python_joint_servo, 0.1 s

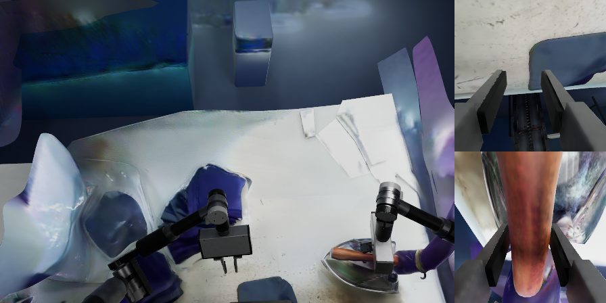R joints 163 -39 -155 -120 94 121 -13, 261 -418 142, -21 -22 -95, 97 -16 -17, 30. L joints -117 -97 152 -99 -59 116 -87, 256 37 95, -52 -11 -85, 4 -99 11, 27. Camera 57 46 1337, 44 -1 -90, -4 -100 -1
right.servo_j([2.849, -0.673, -2.713, -2.095, 1.633, 2.120, -0.225])
right.gripper.move(0.030)
left.servo_j([-2.050, -1.700, 2.645, -1.721, -1.030, 2.031, -1.523])
left.gripper.move(0.027)

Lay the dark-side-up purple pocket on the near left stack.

right.gripper.move(0.000)
left.servo_j([-2.043, -1.723, 2.735, -1.691, -1.120, 1.994, -1.650])
